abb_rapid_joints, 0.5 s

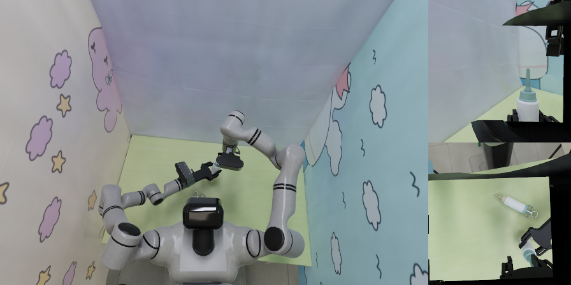R joints 86 80 -120 -68 -91 -104 71, 356 -97 282, -1 0 -100, 22 98 0, 43. L joints -38 -96 165 71 -61 29 5, 388 -54 149, 50 -83 -24, -86 -51 1, 42. Camera -95 -13 1316, 47 -2 -88, -1 -100 2
T_ROB_R: MoveAbsJ [85.5,80.3,-120.2,-68.2,-91.1,-104.5,70.9], vmax, fine, tool0;
T_ROB_R: g_MoveTo 42.9;
T_ROB_L: MoveAbsJ [-37.6,-96.5,164.8,70.7,-60.7,29.4,5.2], vmax, fine, tool0;
T_ROB_L: g_MoveTo 41.6;

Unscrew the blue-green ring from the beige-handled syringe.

T_ROB_R: MoveAbsJ [90.1,86.1,-122.5,-57.1,-93.4,-101.6,46.2], vmax, fine, tool0;
T_ROB_R: g_MoveTo 41.9;
T_ROB_L: MoveAbsJ [-32.0,-111.4,164.4,44.1,-41.7,54.8,-7.7], vmax, fine, tool0;
T_ROB_L: g_MoveTo 0.0;
